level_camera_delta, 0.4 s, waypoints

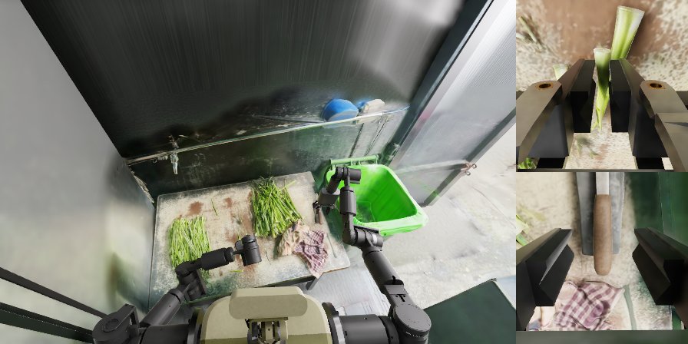R 367 1157 673, 0 100 0, 100 0 -5, 44. L -66 1201 483, -11 95 28, -94 -1 -35, 10. Camera 1245, 1 77 64, 100 -1 0

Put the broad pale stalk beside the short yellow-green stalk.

R500500500500500500502 L527500489500501500501
